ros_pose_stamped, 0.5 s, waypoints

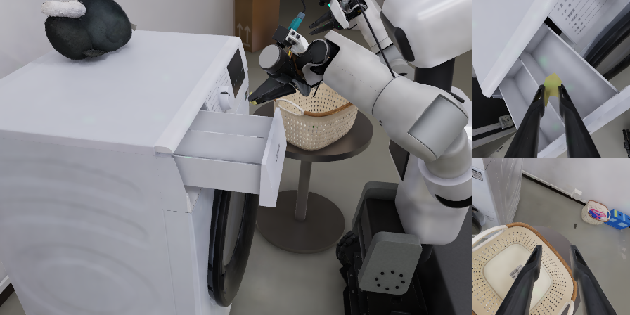R 212 -469 847, 82 -19 -55, 4 -92 38, 27. L 350 108 883, 76 -20 -62, -60 -60 -53, 14. Camera 324 762 1190, 8 -83 -56, -100 -10 0
right_pose: {position: {x: 0.2125, y: -0.4691, z: 0.8468}, orientation: {x: 0.873, y: 0.107, z: 0.448, w: 0.163}}
right_gripper: {position: 0.0275}
left_pose: {position: {x: 0.3499, y: 0.1082, z: 0.8831}, orientation: {x: -0.788, y: 0.437, z: -0.421, w: 0.105}}
left_gripper: {position: 0.0142}

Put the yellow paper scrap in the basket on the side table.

right_pose: {position: {x: 0.2126, y: -0.4690, z: 0.8470}, orientation: {x: 0.873, y: 0.107, z: 0.448, w: 0.163}}
right_gripper: {position: 0.0280}
left_pose: {position: {x: 0.3320, y: 0.0972, z: 0.8870}, orientation: {x: -0.691, y: 0.550, z: -0.451, w: 0.130}}
left_gripper: {position: 0.0104}
